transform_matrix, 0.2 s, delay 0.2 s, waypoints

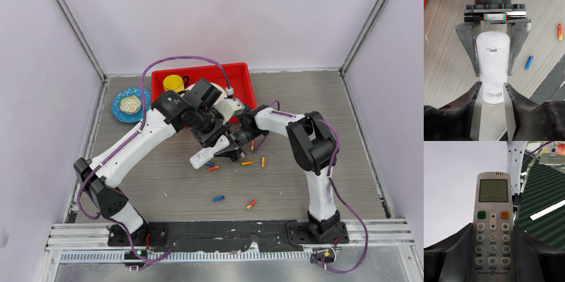R 240 39 175, -51 86 -10, -86 -51 0, 47. L 238 42 246, 25 -42 -87, -86 -51 -1, 27. Camera -176 18 947, 50 3 -86, -1 -100 -4
right matrix: 0.048 -0.860 -0.508 0.240 -0.085 -0.510 0.856 0.039 -0.995 0.003 -0.098 0.175; gripper: 0.047
left matrix: 0.439 -0.862 0.254 0.238 -0.751 -0.507 -0.422 0.042 0.493 -0.005 -0.870 0.246; gripper: 0.027

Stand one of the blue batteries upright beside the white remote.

right matrix: 0.565 -0.651 -0.507 0.240 0.242 -0.457 0.856 0.039 -0.789 -0.606 -0.100 0.176; gripper: 0.036
left matrix: 0.409 -0.898 0.164 0.191 -0.836 -0.441 -0.327 0.054 0.365 -0.003 -0.931 0.251; gripper: 0.028
